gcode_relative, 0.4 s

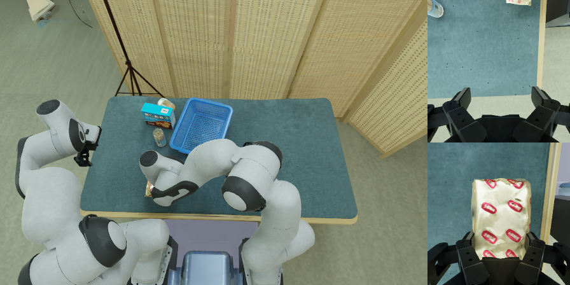R 267 216 96, 0 0 -100, -100 -3 0, 62. L 325 484 318, 0 0 -100, -100 1 0, 85. Camera -120 -33 1264, 48 2 -88, 4 -100 0

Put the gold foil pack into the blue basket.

T1 G91 G1 X54.1 Y-27.5 Z56.6 A0.0 B-0.1 C-0.5 S62.0
